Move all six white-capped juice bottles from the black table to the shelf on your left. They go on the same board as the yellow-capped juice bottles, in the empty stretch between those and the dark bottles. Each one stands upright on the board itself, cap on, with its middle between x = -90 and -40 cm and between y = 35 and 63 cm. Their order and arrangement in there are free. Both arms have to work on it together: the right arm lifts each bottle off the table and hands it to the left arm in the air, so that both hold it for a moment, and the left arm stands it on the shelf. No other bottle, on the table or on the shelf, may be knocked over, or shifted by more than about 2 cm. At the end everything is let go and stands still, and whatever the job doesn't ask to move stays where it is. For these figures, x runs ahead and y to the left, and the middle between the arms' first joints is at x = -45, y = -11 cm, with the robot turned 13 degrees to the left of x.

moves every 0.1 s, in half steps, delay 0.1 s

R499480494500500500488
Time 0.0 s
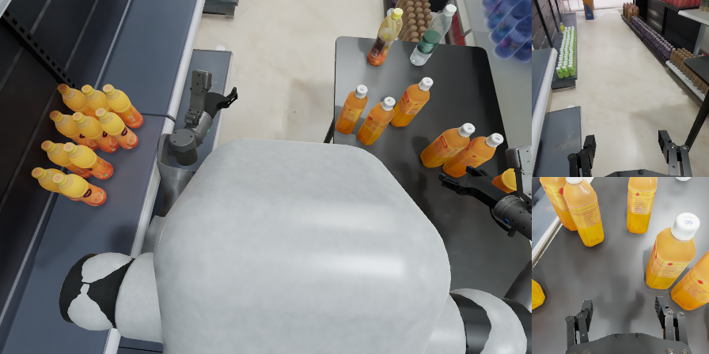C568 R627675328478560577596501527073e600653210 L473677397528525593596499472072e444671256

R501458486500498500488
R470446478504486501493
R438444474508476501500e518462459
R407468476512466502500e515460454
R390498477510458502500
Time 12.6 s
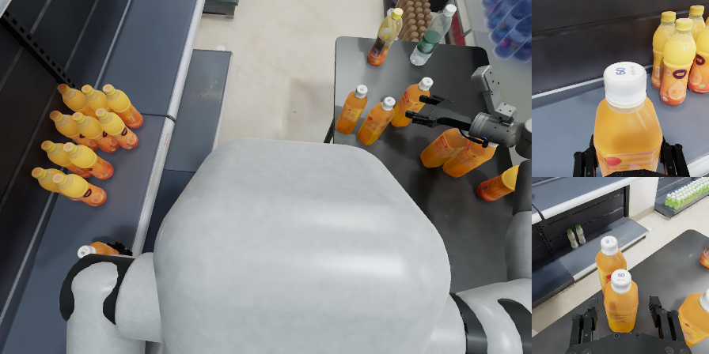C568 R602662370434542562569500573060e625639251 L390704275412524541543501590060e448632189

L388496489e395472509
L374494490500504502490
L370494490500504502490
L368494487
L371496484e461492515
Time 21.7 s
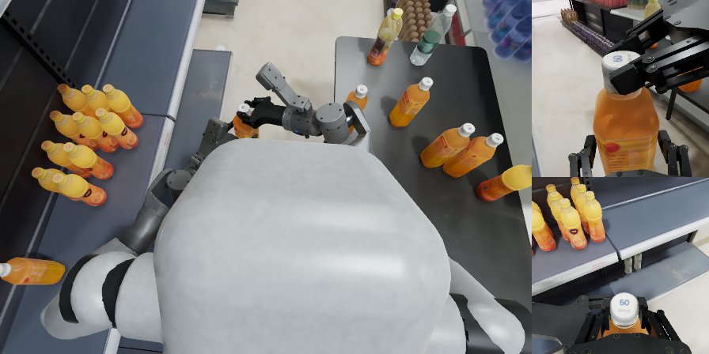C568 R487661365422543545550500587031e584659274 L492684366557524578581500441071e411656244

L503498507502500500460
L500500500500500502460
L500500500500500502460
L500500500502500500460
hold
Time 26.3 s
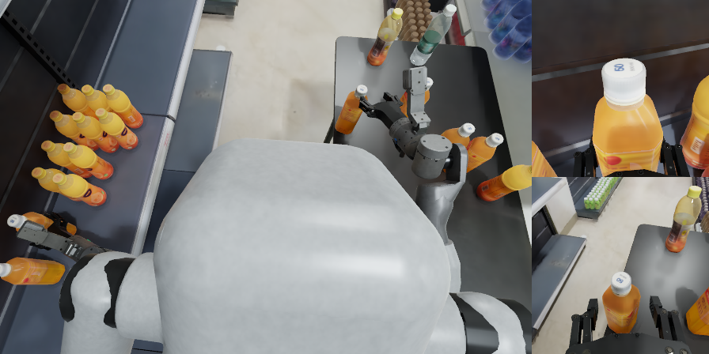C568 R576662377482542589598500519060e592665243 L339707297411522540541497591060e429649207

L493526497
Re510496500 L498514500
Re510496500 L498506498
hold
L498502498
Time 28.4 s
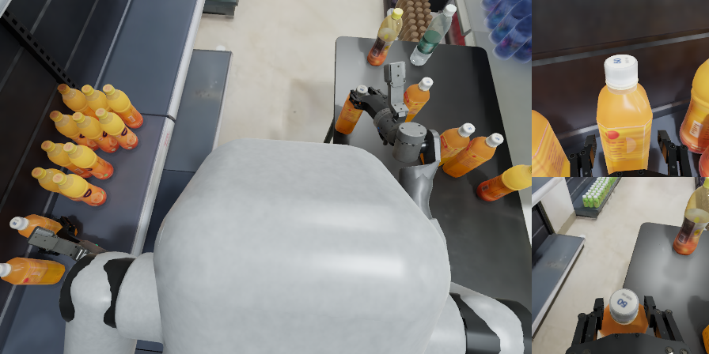C568 R573674392482543589598500519039e590664254 L348708292411522539540497592071e433648204

R500498502500500500469 L555490476
R500496502500500500469 L527494489
R498496502500500500469 L509500494
hold
hold
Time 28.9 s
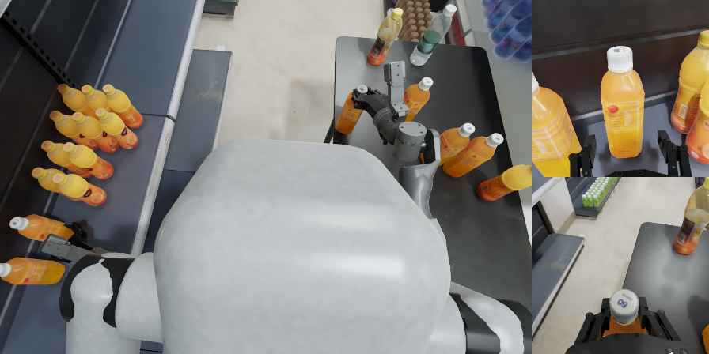C568 R572674392483543589598500519031e590664254 L357706288411523540540497592071e439644198

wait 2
R500480500 L521498508500508500500
R500464500 L540494516500518500500
R490438500504496501490 L565492524498532500500
R480420498504492499490 L582488530498542500500e475444469
R447438488504480499490 L593486534498546500500e469440472
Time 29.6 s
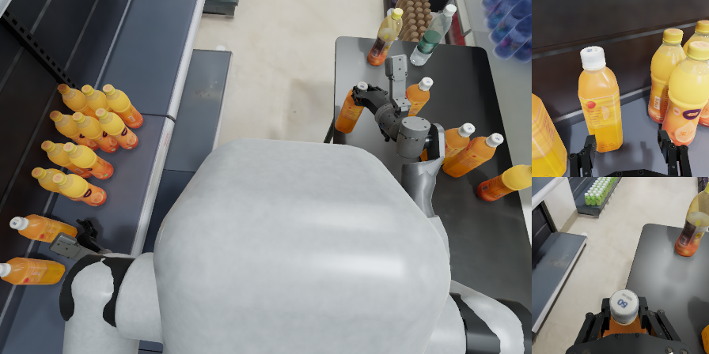C568 R571668391481544587598501521031e590664256 L367704293419523554555497583071e438639195

R419460478504470501490 L599486537496548501500
R402484471502466500490 L599486537496548501500
R403488474504466499490 L599486537498550500500
R401490473504466501490 L599486537498550500500
R402490471502466500490 L599486537498548502500
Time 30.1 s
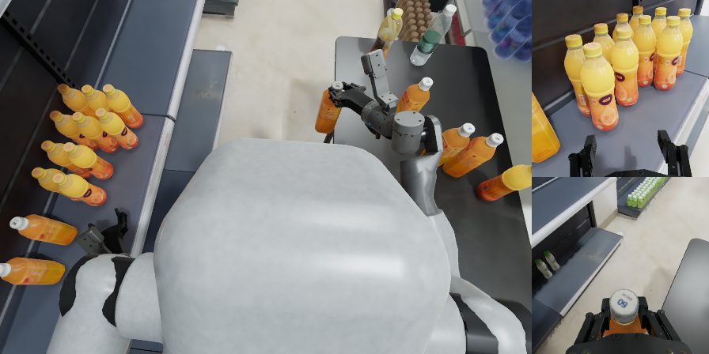C568 R548662384458544580588501547031e595661258 L393700304450523584586499551071e430626190

R402490471502466500490 L598482539500548502500e471476505
R403490474502466500490 L598482543500548500500e470482509
R401492473502466500490 L595482546500548500500
R401492473504466501490 L595480548500550502500
R401492473502466500490 L594480552500550502500
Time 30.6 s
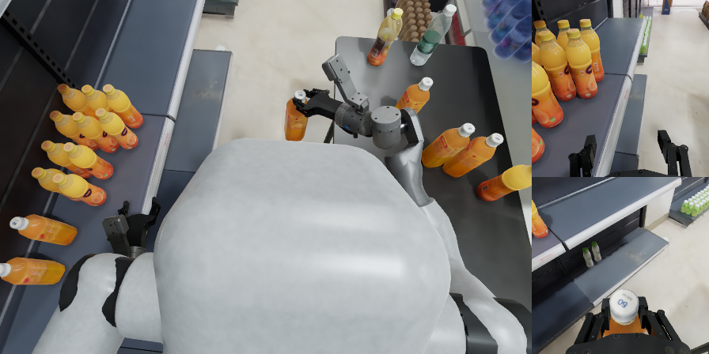C568 R522662376435543562570501572031e596659264 L419695315491523597600499509071e420621193

R401492473502466500490 L593478556500548502500
R401490475504466501490 L590474560500548502500e453516544
R401492473502466500490 L590472564502548500500e453522554
R413492477502470502490 L587470569502546498500
R426490482502474502490e466492538 L588472572502548500500
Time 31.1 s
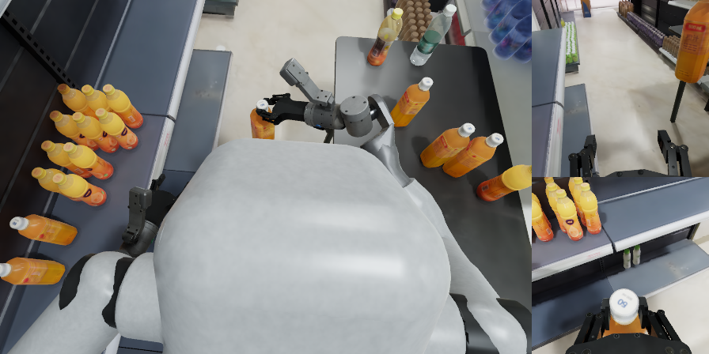C568 R497662367419543540544501590031e592655275 L445690329535524591593500464071e406623206

R447492488502482500490 L588472574502550500500
R461490493502488502490 L586472575502548500500
R480492496502494500490 L578472574502544500500
R494494499 L570474570502540500500
R498494502 L551480554502530502500e495534580
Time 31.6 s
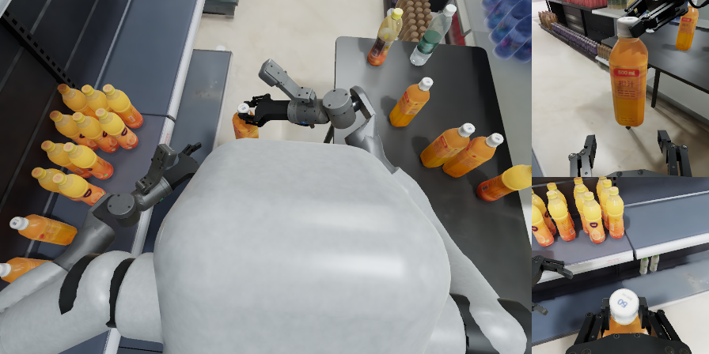C568 R487662365415543530533500594031e587654281 L468683346570523568569500428071e394631231

R498492502 L535484541502520500500e504530556
R500492502 L516492521502508498500
R500494500 L502498509
R498494500
R500496500 L498502502
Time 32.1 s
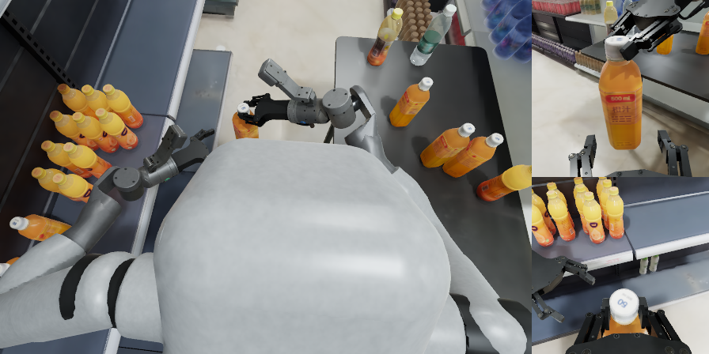C568 R487661365415543530533500594031e587654281 L475681353578523559560501420071e393636242

L498502502
hold
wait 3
L515504515498502500500
L532506526
L547506540502504500500
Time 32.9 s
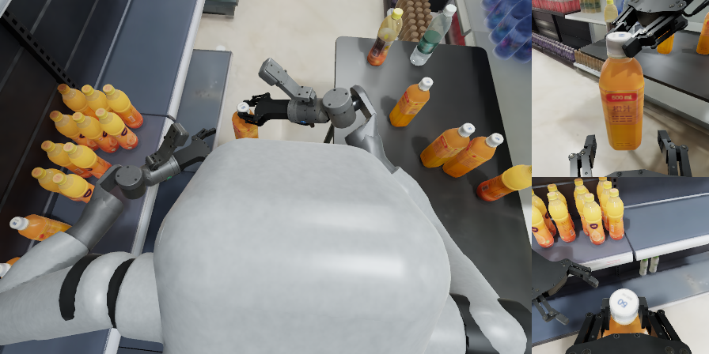C568 R487661365415543530533500594031e587654281 L477682354578523558560500420071e394638245

L558508548502506500500
L557504545
L551498540
L541498530
L534498525
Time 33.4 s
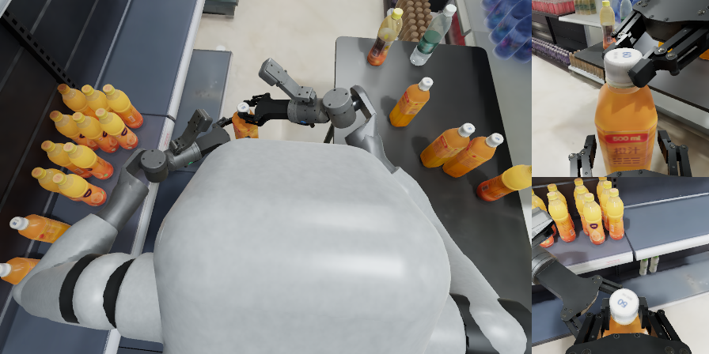C568 R487661365415543530533500594031e587654281 L490683365580523556558500418071e402648255

L518500514502500502460
L505500505502500502460
L500502500500500502460
L498502500500500502460
L498502500500500502460
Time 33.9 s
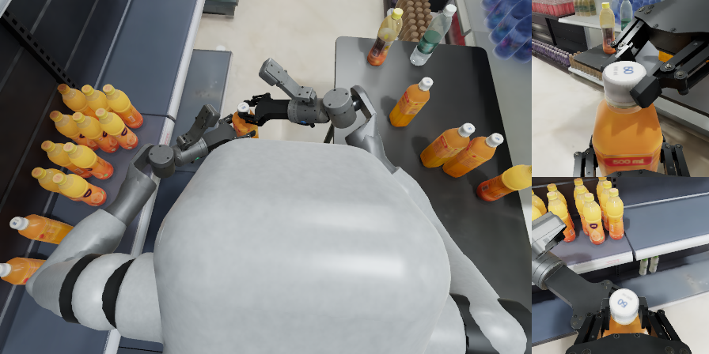C568 R487661365415543530533500594031e587654281 L493683367580523556558500418061e404650257

hold
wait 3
R498498500500500500530
R498498500500500500530
R500500500500500500525
R504510503498502500507 L504490503
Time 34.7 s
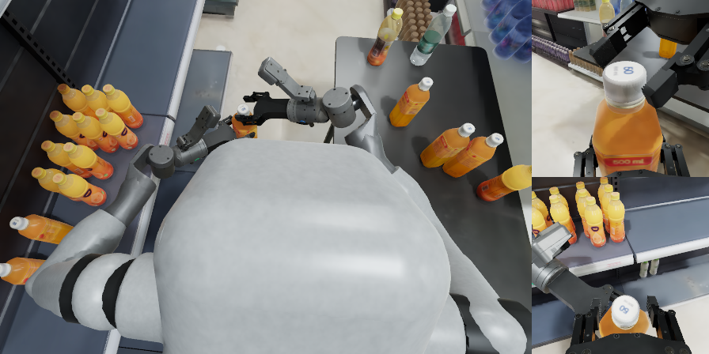C568 R486660364414542530533499595057e587654281 L492684367579525556558500418061e404650257

R504510503 L504492503
R504508501 L502494502
R502504500 L502496500
R515496495
R530488491
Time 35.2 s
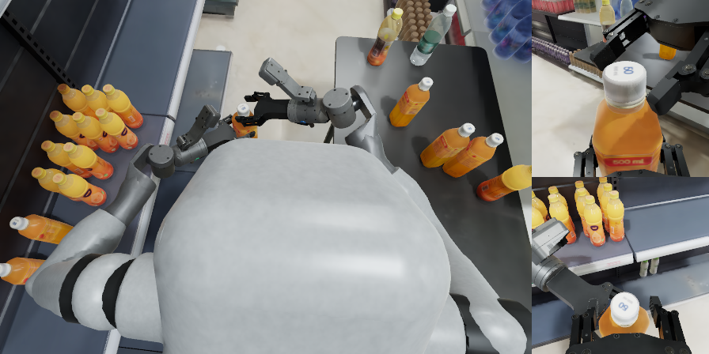C568 R487660365414542530533500594060e588654280 L493684367579524556558501418061e404650256

R553480488 L481502484500490498490
R568476484500504500500 L461504470500482500490
R587480492500510498500 L432516442498470502490
R596486496500514500500 L412516426500462500490
R602496507500520500500 L405524411496458499490
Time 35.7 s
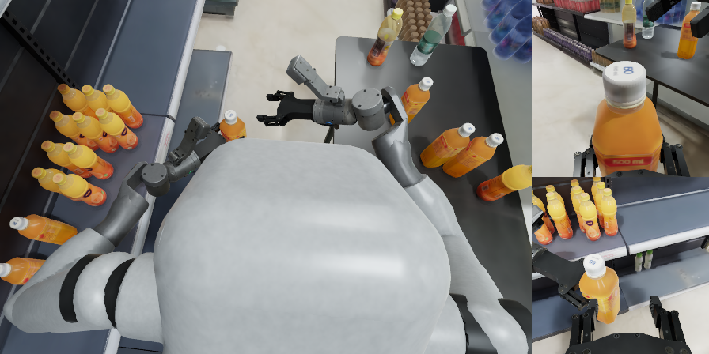C568 R503655362416542534538500593060e598653274 L482684361568522570572502430061e401645244

R601506513498522500500 L399526410496456499490
R601508517498524500500 L399526408498456502490
R603508517500524500500e519508451 L397526407496454501490e534450382
R601508515500524500500e515508452 L397524407496454499490e548454387
R601508517500524500500 L395522411498452500490
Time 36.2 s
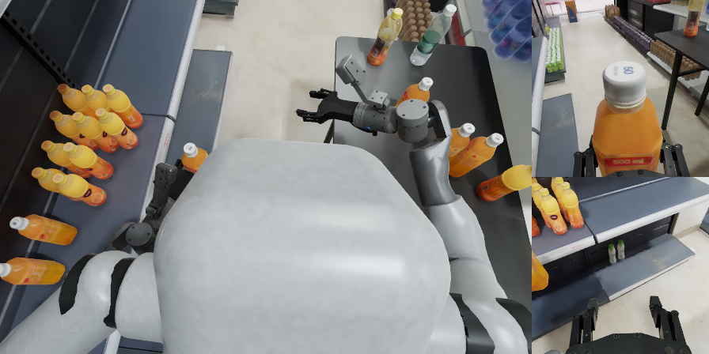C568 R530656367425542551556500583060e606654262 L454689339533523591594500466061e403631215

R601508517500524500500 L397522411498452502490
R601508517500524500500 L399520412498452502490
R601508517500524500500 L399520412498452502490
R603508517500524500500 L395524411498452502490
R603510517498524500500 L395524411498450502490
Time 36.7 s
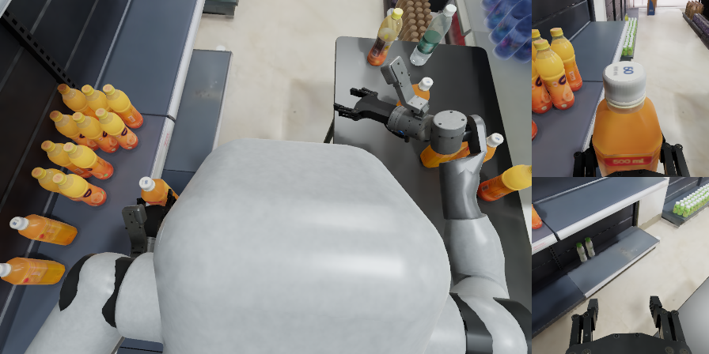C568 R556657372438542566572500569060e610654253 L426694318490523597599500510061e418622195

R603510517498524500500 L397522411498450502490e579492458
R603508517500524500500 L400520414498452502490e578498466
R603508517500524500500 L396520413498450502490
R603508517500524502500 L396518413498448500490
R603508517500524502500 L398518414500450500490
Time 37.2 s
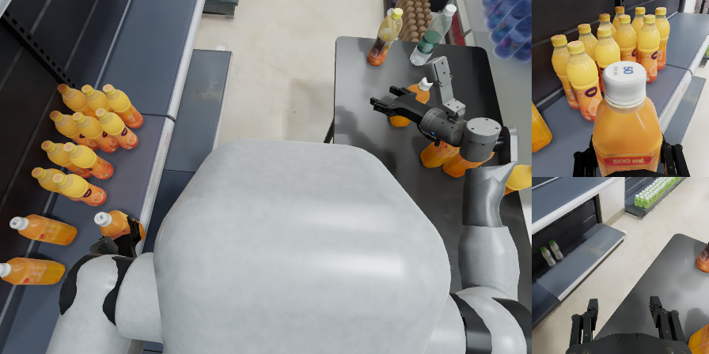C568 R582659377453542578586500552060e612653248 L399699295447524582584500554061e435621187

R605508516500524500500 L400518418500452502490
R603508517500524500500 L398518418498452502490
R603508517500524500500e494504509 L399518420500456500490e492516509
R601506517500524500500e493504513 L401518422500460500490e478514510
R586500516502520502500 L406518435500472502490
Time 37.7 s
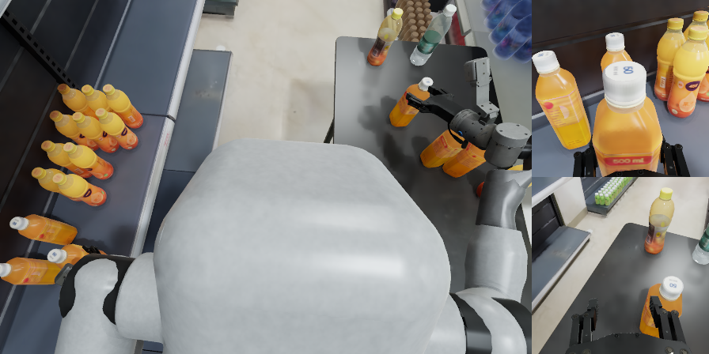C568 R609662381471543586595500532060e613653248 L372704273418524551552499585061e440626187

R574500516500518500500 L409520442502480500490
R555500512500514500500 L434528459502488500490
R539498507500510500500 L461534478500494502490
R522500504 L483530493
R508498501 L493520497
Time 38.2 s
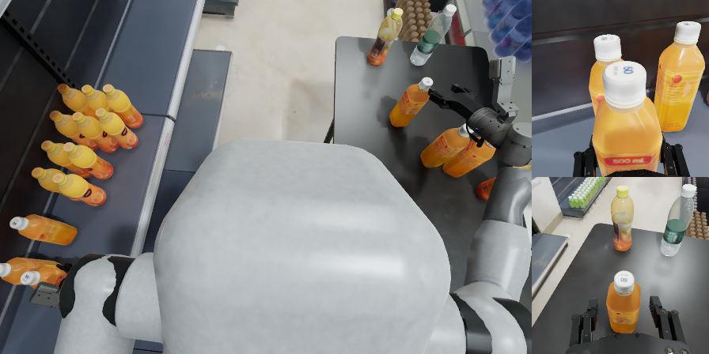C568 R624662384482543589598500520060e613652250 L356711262411524539539497592061e436630190

L498510500
L500506500e487498504
L500506498e487496502
L500506498
L501506496
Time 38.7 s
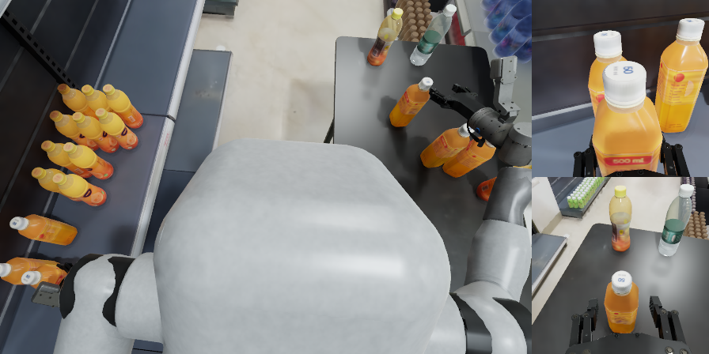C568 R625662384482543589598500519060e613652250 L355712262411523539539496592061e435631191

L501506496
L501504496
L501504496
L501504496
L501504496
L501504496
L501504496
L501504496
R494518519 L501502496500500500514
R491536539 L501502496500500500512
R482546554 L501502496500500500510
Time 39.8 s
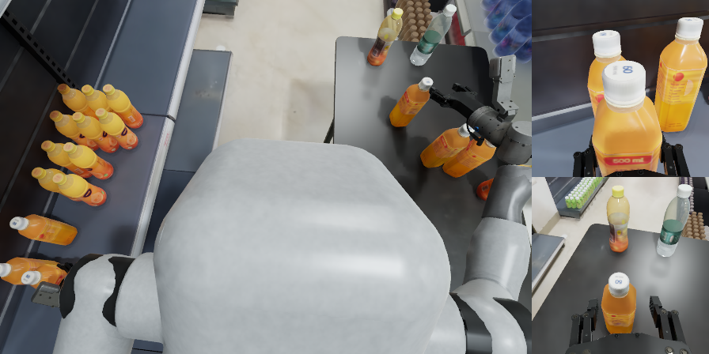C568 R625664387483543589598500519060e612652253 L355713262411524539540497592065e435631191

R483546560 L499494504
R482536554 L521488496
R486526544 L543484486
R491512525502498500460 L572480473
R494504509502498500460 L586474465e533458474
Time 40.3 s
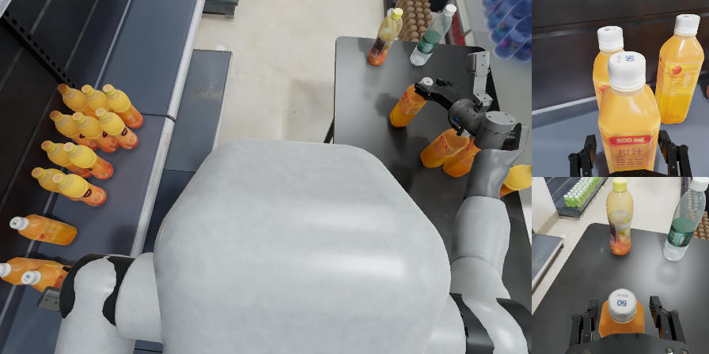C568 R622673399483543589598500519054e609652263 L361711259411523539540498592071e438629189

R496502501500500500460 L573478471e520462481
R496502499500500502469 L554484482
R496504499500498502469 L527490495
R496502499500498500469 L508496500
L501494506
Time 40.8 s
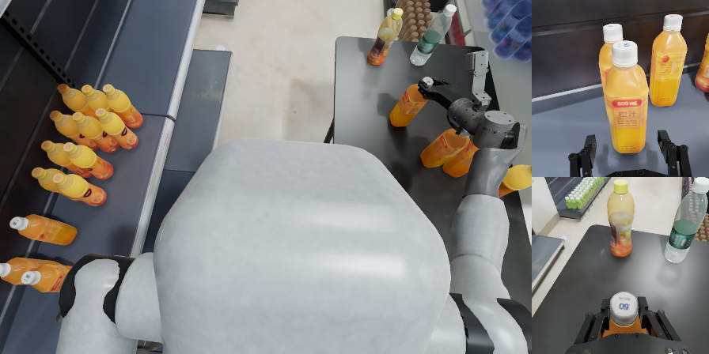C568 R622673400482542589598500520032e608652264 L375708252411524539539498592071e444622185

L501494506
L501494506
L501496506
L499496504
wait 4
R498476500 L515494519500510500500
R498450500 L530490536498518500500
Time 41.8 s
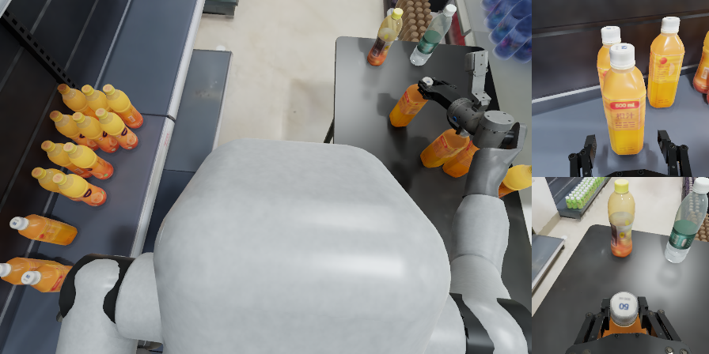C568 R621673399482543589598500520032e609652264 L375707254412523541541497591071e443622185

R464428495502494500490 L552488561498530500500
R435414490506488499490 L568484580498540500500e463480501
R398440481506480499490 L577480588498546500500e455478504
R381474473504478499490 L581480591498548500500
R367488471504476501490 L583480591498548500500
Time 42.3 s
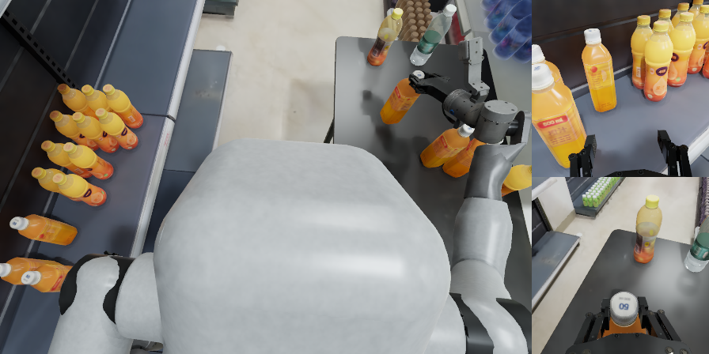C568 R605662395474544586596500529032e609652261 L391702273430523567569499573071e437618185

R365488470504474501490 L582478593498548500500
R369486471504474501490 L584476591500548500500
R369486471504476501490 L587476590500548500500
R369486471504476501490 L589478588498548502500
R367486471504476501490 L591476588500548502500e455506524
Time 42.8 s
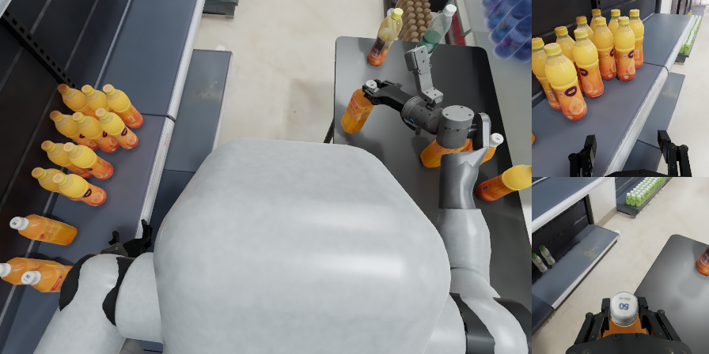C568 R571663386455544578587501550032e604657258 L414696298465524591593500536071e425615189

R369486469502476500490 L593474589502548500500e456514528
R367486469504476501490 L591472588502546500500
R369482473506476501490e462514519 L592472587500546500500
R367480473504474501490e459512525 L594474585500544500500
R365480472504474503490 L596472583502544500500
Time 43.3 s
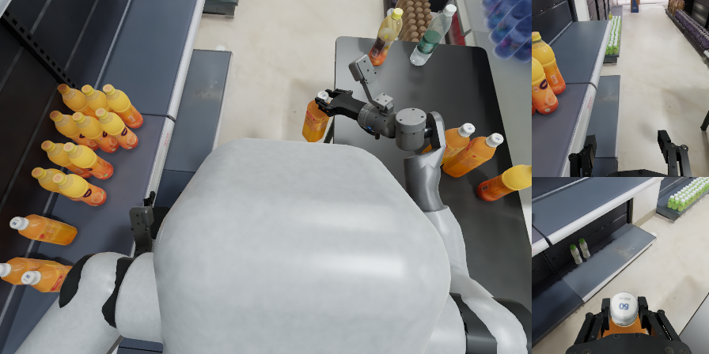C568 R537664377439544566574501567032e597660260 L439690320507524597600501492071e411619199

R367478473506476503490 L598472584502544498500
R367480473504476503490 L599472582502544498500e459550578
R367482473504476501490 L599472582502544498500e465554587
R376482477504478501490 L589474576502540498500
R384484476504478503490 L580476570502538500500
